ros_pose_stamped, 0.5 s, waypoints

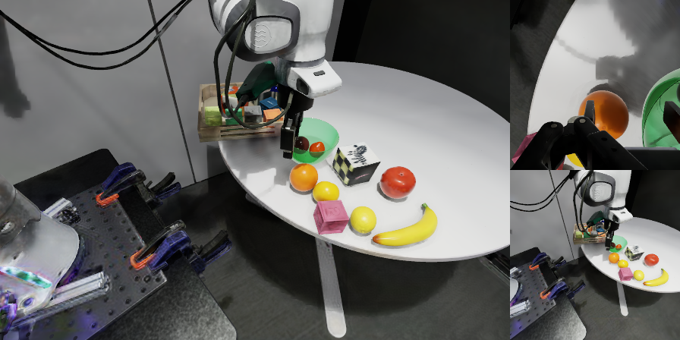R 526 -100 107, 1 -3 -100, 86 51 0, 69. Camera 155 -388 493, 47 53 -71, 75 -66 0
pose: {position: {x: 0.5262, y: -0.1000, z: 0.1070}, orientation: {x: 0.493, y: 0.870, z: -0.008, w: 0.012}}
gripper: {position: 0.0690}

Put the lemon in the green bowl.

pose: {position: {x: 0.5309, y: -0.2896, z: 0.1000}, orientation: {x: 0.608, y: 0.794, z: -0.002, w: -0.011}}
gripper: {position: 0.0685}
